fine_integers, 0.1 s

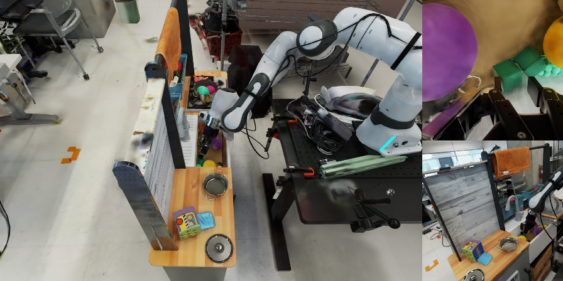R 672 -83 -62, 31 34 -89, 7 92 37, 40. Camera 620 634 895, 1 -64 -77, -100 -3 1
67173,-8288,-6177,1871,27856,5259,3991

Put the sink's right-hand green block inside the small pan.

67755,-8374,-7147,1739,27831,5122,4036
